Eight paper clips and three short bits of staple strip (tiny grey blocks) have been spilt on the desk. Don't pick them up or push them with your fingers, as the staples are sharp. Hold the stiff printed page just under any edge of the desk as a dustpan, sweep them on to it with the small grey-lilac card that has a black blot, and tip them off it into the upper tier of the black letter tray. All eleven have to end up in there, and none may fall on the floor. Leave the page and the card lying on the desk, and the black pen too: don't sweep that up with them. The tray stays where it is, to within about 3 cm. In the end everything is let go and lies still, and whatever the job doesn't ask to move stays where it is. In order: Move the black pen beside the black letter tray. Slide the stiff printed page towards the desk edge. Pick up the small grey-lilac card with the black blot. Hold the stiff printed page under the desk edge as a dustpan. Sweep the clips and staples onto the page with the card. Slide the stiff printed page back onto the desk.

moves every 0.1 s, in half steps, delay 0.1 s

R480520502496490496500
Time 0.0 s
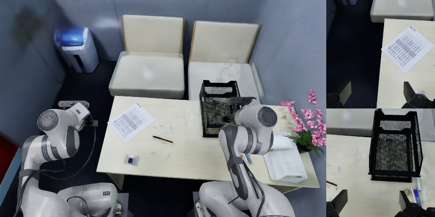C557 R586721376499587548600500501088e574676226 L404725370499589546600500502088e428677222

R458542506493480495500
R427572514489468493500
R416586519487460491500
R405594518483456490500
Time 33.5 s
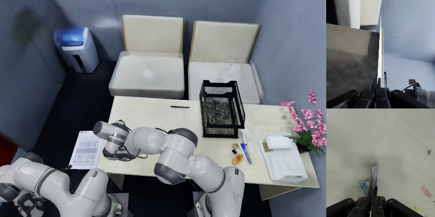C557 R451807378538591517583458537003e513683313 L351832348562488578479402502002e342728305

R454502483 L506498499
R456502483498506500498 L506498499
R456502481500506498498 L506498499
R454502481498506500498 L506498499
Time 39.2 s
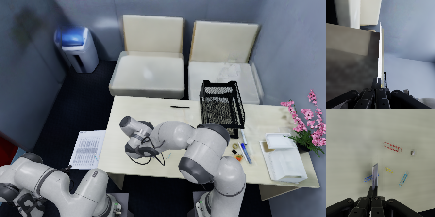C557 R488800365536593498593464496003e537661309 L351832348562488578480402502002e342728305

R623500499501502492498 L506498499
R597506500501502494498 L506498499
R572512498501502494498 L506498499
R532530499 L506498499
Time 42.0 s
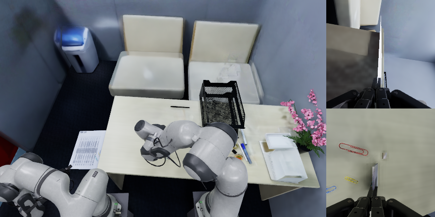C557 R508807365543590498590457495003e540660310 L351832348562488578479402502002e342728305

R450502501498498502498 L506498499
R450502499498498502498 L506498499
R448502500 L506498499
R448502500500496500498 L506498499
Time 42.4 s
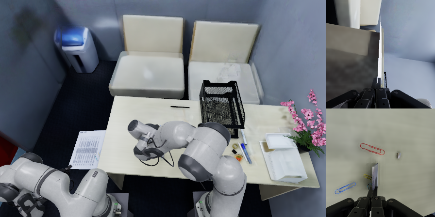C557 R498807366542591498591458496003e536663311 L351832348562488578479402502002e342728305

R448502502 L506498499
R450502499 L506498499
R450502499 L506498499
R450502499 L506498499
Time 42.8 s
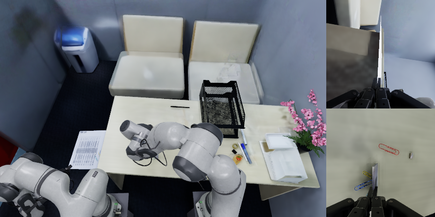C557 R488807366542591499591458498003e531666312 L351832348562488578479402502002e342728305

R448502500500498500498 L506498499
R448502500 L506498499
R448502500 L506498499
R450502499 L506498499
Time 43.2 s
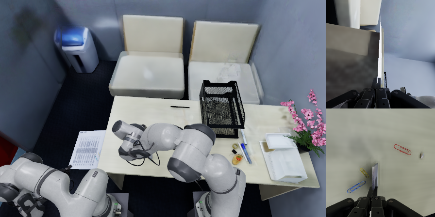C557 R479807366543591500590457499003e526670312 L351832348562488578479402502002e342728305

R450502499 L506498499
R448502500 L506498499
R448502500500498500498 L506498499
R448502500 L506498499
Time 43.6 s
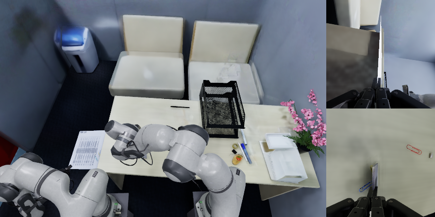C557 R469807366543590500590457499003e521674313 L351832348562488578479402502002e342728305

R448502500 L506498499
R448502500 L506498499
R448502500 L506498499
R447502498 L506498499
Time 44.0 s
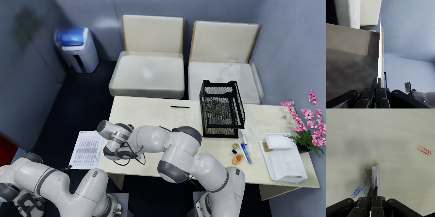C557 R459807366543590500590457500003e517679314 L351832348562488578479402502002e342728305

R447502498 L506498499
R448502500500498502498 L506498499
R448502500 L506498499
R447502498 L506498499
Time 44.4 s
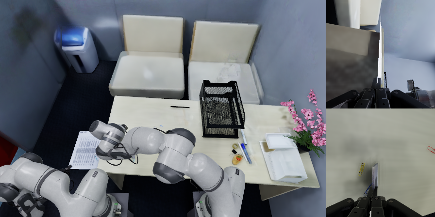C557 R450807366542591501591458500003e512685315 L351832348562488578479402502002e342728305

R447502498 L506498499
R445502498 L506498499
R448502500500500504498 L506498499
R448502500 L506498499
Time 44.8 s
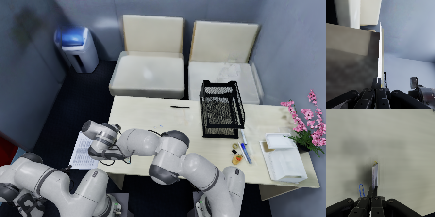C557 R440807366542591501591458501003e508693316 L351832348562488578479402502002e342728305

R447502498499500506498 L506498499
R447502498 L506498499
R445502498499500506498 L506498499
R447502498501498506498 L506498499
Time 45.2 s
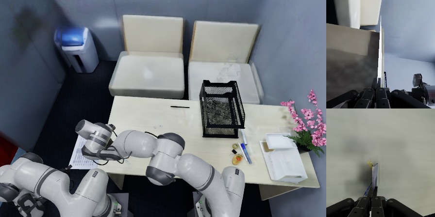C557 R430807366540592500592460501003e504700316 L351832348562488578479402502002e342728305

R445502498501498510498 L506498499
R447502496499500510498 L506498499
R445502498499500510498 L506498499
R447502498499500510498 L506498499
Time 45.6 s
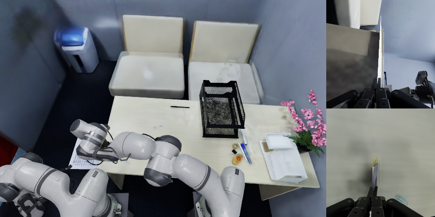C557 R420807366534594501594466501003e502707317 L351832348562488578479402502002e342728305

R445502496499498514498 L506498499
R447502496500500516498 L506498499
R451502497499500514498 L506498499
R455502497499500514498 L506498499
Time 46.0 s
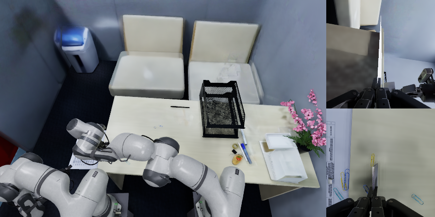C557 R410807365526597501597474502003e500713318 L351832348562488578479402502002e342728305

R455502497499498514498 L506498499
R459502496499498514498 L506498499
R464502498499500512498 L506498499
R462502498499500514498 L506498499
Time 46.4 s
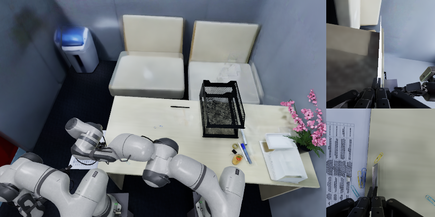C557 R403806365517599501599483502003e500716318 L351832348562488578479402502002e342728305

R464502498499500514498 L506498499
R465502496499500512498 L506498499
R475502495499500508498 L506498499
R484500498499498506498 L506498499
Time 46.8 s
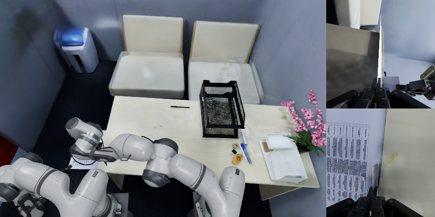C557 R396807365508600500600492502003e500717318 L351832348562488578479402502002e342728305

R492466499 L506498499
R498438498 L506498499
R502448496 L506498499
R502480496 L506498499
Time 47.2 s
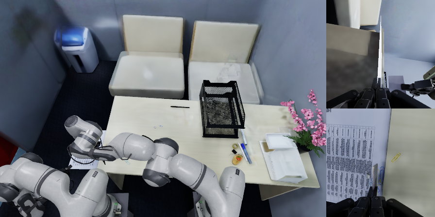C557 R394801365506600500600494503003e500716318 L351832348562488578479402502002e342728305

R500508498 L506498499
L506498499
R498488500 L506498499
R500488498 L506498499
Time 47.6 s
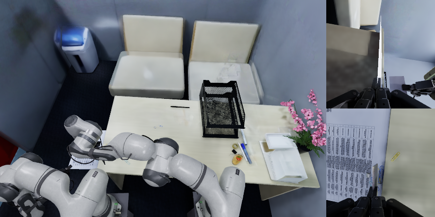C557 R394801365506600500600494503003e500715318 L351832348562488578479402502002e342728305

R502496498 L506498499
L506498499
L506498499
L506498499
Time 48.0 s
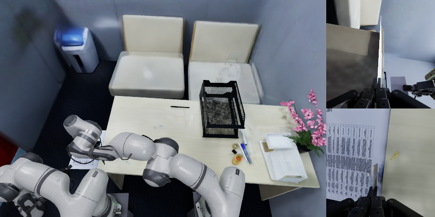C557 R394800365506600500600494503003e500715318 L351832348562488578479402502002e342728305

L506498499
L506498499
L506498499
L506498499
L506498499
R524500514502498496498 L506498499
R547500525501496494498 L506498499
R579498544501492492498 L506498499
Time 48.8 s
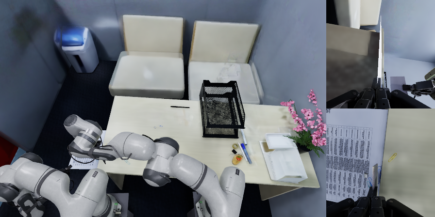C557 R397800366508600501600492504003e501712319 L351832348562488578479402502002e342728305

R598500552501488492498 L506498499
R611502557503486490498 L506498499
R608504555503486490498 L506498499
R606502555503488490498 L506498499
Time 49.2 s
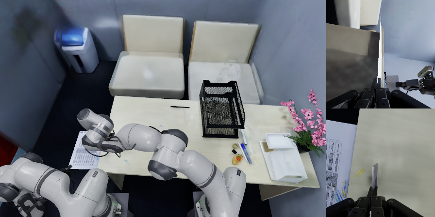C557 R418800378515599503598485512003e508696321 L351832348562488578479402502002e342728305

R607500557503488492498 L506498499
R609500557503486492498 L506498499
R608500555503486490498 L506498499
R606502555503486490498 L506498499
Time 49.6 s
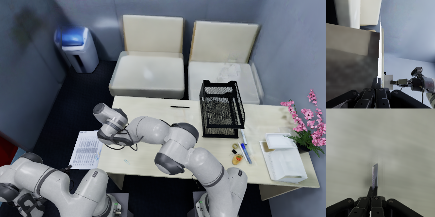C557 R441800390522597507595477521003e516686323 L351832348562488578479402502002e342728305

R605502557505486489498 L506498499
R607500557505486489498 L506498499
R607500557503486490498 L506498499
R605500557503488490498 L506498499
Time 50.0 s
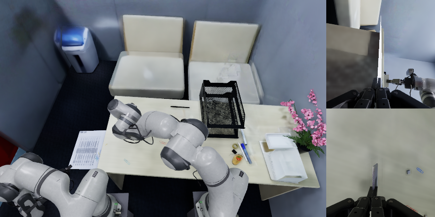C557 R464800403529595512590468530003e523679325 L351832348562488578479402502002e342728305

R605500559503488490498 L506498499
R600500556503486490498 L506498499
R598500554503486490498 L506498499
R575508542503490494498 L506498499
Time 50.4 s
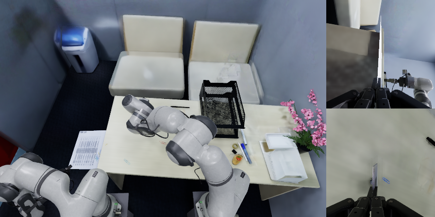C557 R487800415536592516584461537003e529676327 L351832348562488578479402502002e342728305

R552514531502492496498 L506498499
R522528514 L506498499
R505538506 L506498499
R494534503 L506498499
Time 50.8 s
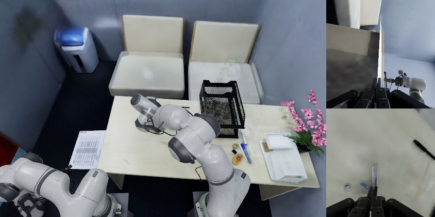C557 R497804420537591518581458541003e531676329 L351832348562488578479402502002e342728305

R494518503 L506498499
R496504504 L506498499
R498508502 L506498499
R498508502 L506498499
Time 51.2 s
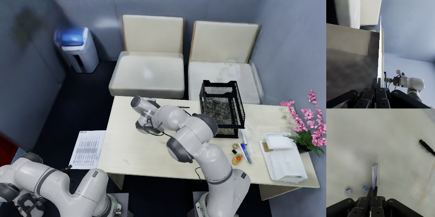C557 R497807420537591519581458541003e529678330 L351832348562488578479402502002e342728305

R498508502 L506498499
R498506502 L506498499
R498506502 L506498499
R498508502 L506498499
R498508502 L506498499
R498506502 L506498499
R498506502 L506498499
R498506502 L506498499
R498506502 L506498499
R498506502 L506498499
R498506502 L506498499
R498506502 L506498499
R490504497 L506498499
R481500494 L506498499
R466500485 L506498499
R460500480 L506498499
R457500478 L506498499
R457500478 L506498499
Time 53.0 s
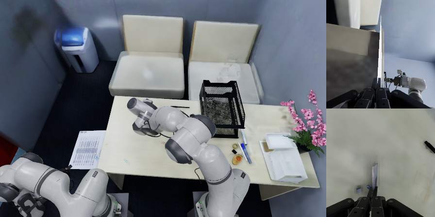C557 R491807418537591519581458541003e528678329 L351832348562488578479402502002e342728305

R455500477 L506498499
R455500477 L506498499
R455500477 L506498499
R455500479 L506498499
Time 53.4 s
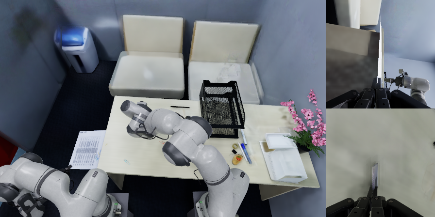C557 R482807414537591519581458541003e525680328 L351832348562488578479402502002e342728305

R455500477 L506498499
R455500477 L506498499
R455500477 L506498499
R455500477 L506498499
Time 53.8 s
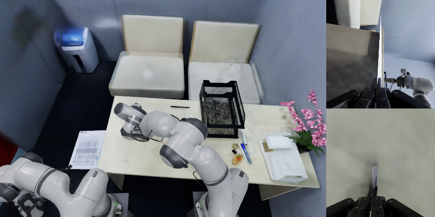C557 R474807409537591519581458541003e521682326 L351832348562488578479402502002e342728305

R455500477 L506498499
R455500477 L506498499
R455500477 L506498499
R455500477 L506498499
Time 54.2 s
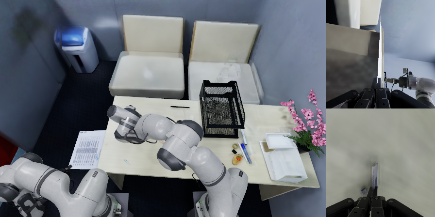C557 R465807405537591519581458541003e518685325 L351832348562488578479402502002e342728305

R455500477 L506498499
R453500477 L506498499
R453500475 L506498499
R455500475 L506498499
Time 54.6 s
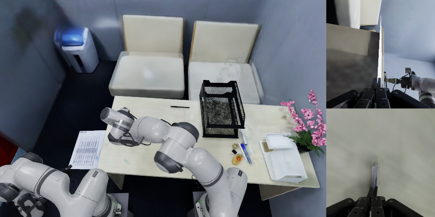C557 R456807401537591519581458541003e515688324 L351832348562488578479402502002e342728305

R455500477 L506498499
R455500477 L506498499
R453500477 L506498499
R453500475 L506498499
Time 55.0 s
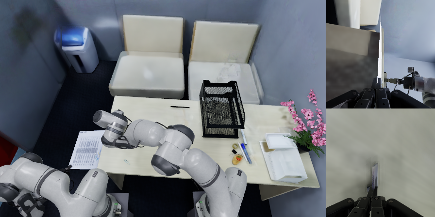C557 R448807397538591519581458541003e511692323 L351832348562488578479402502002e342728305

R455500475 L506498499
R455500477 L506498499
R455500477 L506498499
R455500477 L506498499
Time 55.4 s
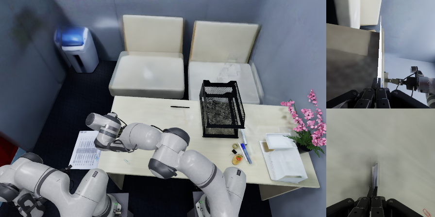C557 R439807392538591519581458541003e508698322 L351832348562488578479402502002e342728305

R453500475498502502498 L506498499
R453500475 L506498499
R453500475496500504498 L506498499
R455500475 L506498499
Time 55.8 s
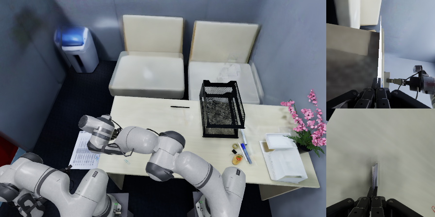C557 R430807388537591519582459540003e504704321 L351832348562488578479402502002e342728305

R455500475497500506498 L506498499
R455500475497500506498 L506498499
R453500473495500509498 L506498499
R455500475495502507498 L506498499
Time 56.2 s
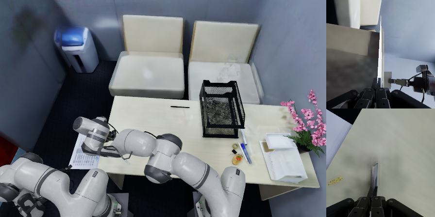C557 R421807384533593517583463542003e502710320 L351832348562488578479402502002e342728305

R453500475493502509498 L506498499
R453498475493500511498 L506498499
R453498473493500513498 L506498499
R455498475491500513498 L506498499
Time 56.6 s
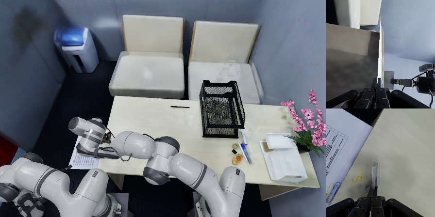C557 R412807379527595514586470542003e501716320 L351832348562488578479402502002e342728305

R459500478491500513498 L506498499
R464498482493500513498 L506498499
R466500480493500513498 L506498499
R465500478493498511498 L506498499
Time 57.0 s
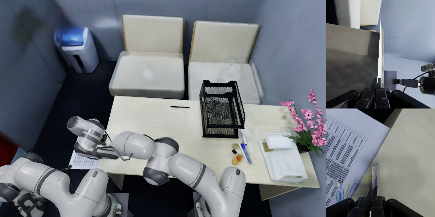C557 R405806375518598510588480543003e500719320 L351832348562488578479402502002e342728305

R468500479493500511498 L506498499
R468500483493500513498 L506498499
R468500481493500513498 L506498499
R470500481493500511498 L506498499
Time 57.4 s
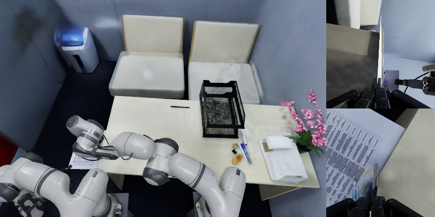C557 R398806372510599506589488544003e500720320 L351832348562488578479402502002e342728305

R468500479493500511498 L506498499
R468500481493500513498 L506498499
R478498486495498509498 L506498499
R487496491496498504498 L506498499
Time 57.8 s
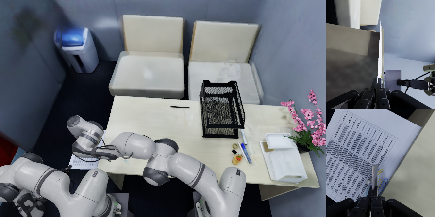C557 R392807369502600502590497544003e500721321 L351832348562488578479402502002e342728305

R493466495 L506498499
R498442496 L506498499
R502452498 L506498499
R504478496 L506498499
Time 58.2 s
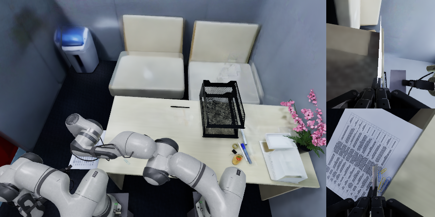C557 R391800368501600501590499544003e500720321 L351832348562488578479402502002e342728305

R502506498 L506498499
L506498499
R498490498 L506498499
R500492496 L506498499
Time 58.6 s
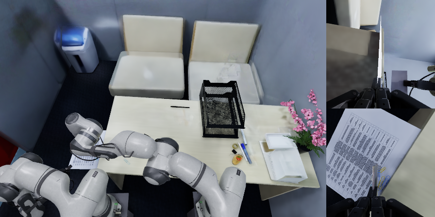C557 R391800368501600501590499544003e500719321 L351832348562488578479402502002e342728305

R500496498 L506498499
L506498499
L506498499
L506498499
